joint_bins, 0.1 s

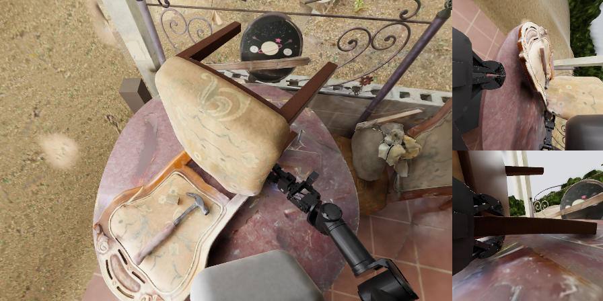R joints -18 -32 34 -74 -126 22 8, 565 -95 62, 74 65 -17, -21 -2 -98, 55. L joints 76 21 -28 -82 -22 -66 60, -83 201 60, 90 11 -43, 13 -99 0, 0. Camera 158 11 960, 47 7 -88, 3 -100 -6

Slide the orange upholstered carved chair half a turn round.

130 127 128 125 128 126 127 37 128 128 128 128 128 128 128 0
